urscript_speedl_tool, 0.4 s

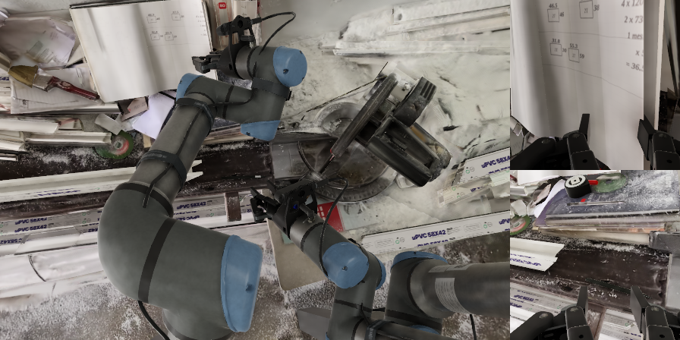R 75 868 232, -45 63 64, 88 19 43, 40. L -77 837 567, -63 62 46, 75 34 57, 44. Camera 1021, 6 95 31, 100 -7 0

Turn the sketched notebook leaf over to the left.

speedl(in_tool([0.000, 0.000, 0.000, 0.00, 0.00, 0.00]), a=5) # right
rq_move(139) # right
speedl(in_tool([0.000, -0.015, -0.005, 0.00, 0.00, 0.00]), a=5) # left
rq_move(126) # left
